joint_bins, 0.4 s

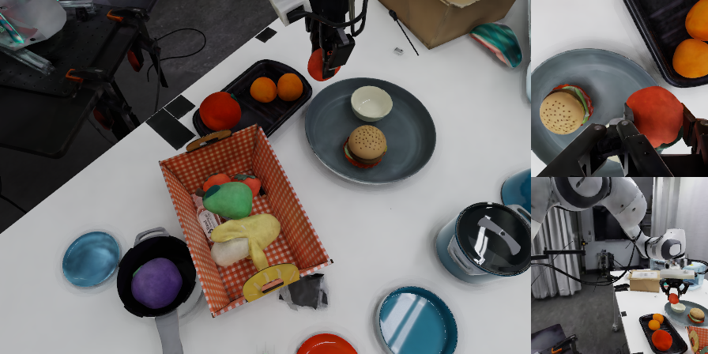R joints -14 32 7 -99 -7 134 -34, 678 -92 146, 5 -3 -100, -52 85 -5, 43. Camera 692 -549 577, -12 45 -89, 97 23 -2

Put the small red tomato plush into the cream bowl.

137 181 128 203 126 107 135 9
